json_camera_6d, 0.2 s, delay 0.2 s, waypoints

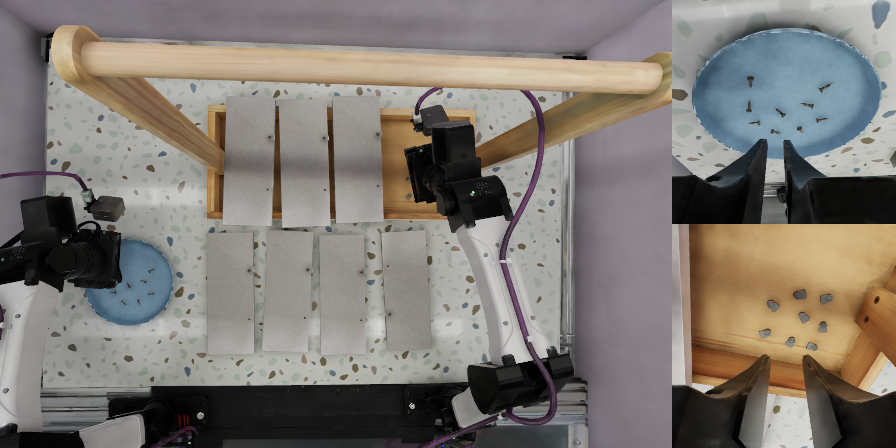R 175 -83 819, -9 -33 94, 97 -26 0, 26. L -428 98 807, -5 3 100, 100 9 5, 15. Camera 900, 5 -1 -100
{"right": {"position": [0.175, -0.083, 0.819], "rotation": [-0.243, -0.906, -0.345, 0.966, -0.257, -0.004], "gripper": 0.026}, "left": {"position": [-0.428, 0.098, 0.807], "rotation": [0.084, -0.996, 0.036, 0.995, 0.086, 0.049], "gripper": 0.015}}

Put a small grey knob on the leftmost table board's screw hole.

{"right": {"position": [0.159, -0.067, 0.832], "rotation": [-0.406, -0.889, -0.214, 0.905, -0.423, 0.042], "gripper": 0.026}, "left": {"position": [-0.444, 0.078, 0.821], "rotation": [0.205, -0.978, 0.038, 0.977, 0.207, 0.044], "gripper": 0.015}}
